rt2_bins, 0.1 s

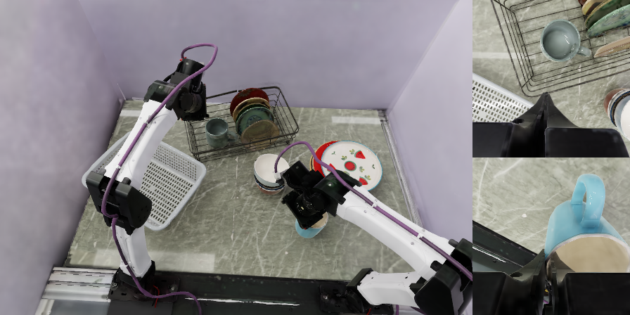R 173 -143 135, 19 14 -97, 60 -80 0, 6. L 453 171 262, 66 -5 -75, 2 -100 8, 0. Camera -122 24 903, 55 3 -83, 5 -100 -1

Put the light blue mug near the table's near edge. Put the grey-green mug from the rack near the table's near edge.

0 127 120 128 127 129 123 255 130 125 127 130 126 107 177
